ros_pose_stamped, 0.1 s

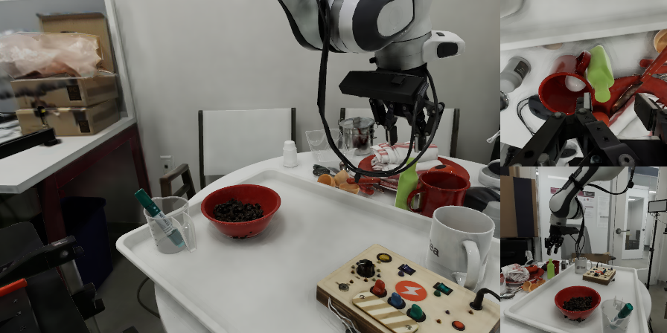R 796 -69 159, 25 -1 -97, 7 100 1, 47. Camera 156 -364 403, 58 71 -39, 76 -65 -6
pose: {position: {x: 0.7959, y: -0.0692, z: 0.1593}, orientation: {x: 0.036, y: 0.991, z: 0.001, w: 0.127}}
gripper: {position: 0.0466}

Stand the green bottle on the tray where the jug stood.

pose: {position: {x: 0.8061, y: -0.0727, z: 0.1481}, orientation: {x: 0.044, y: 0.990, z: -0.005, w: 0.131}}
gripper: {position: 0.0469}
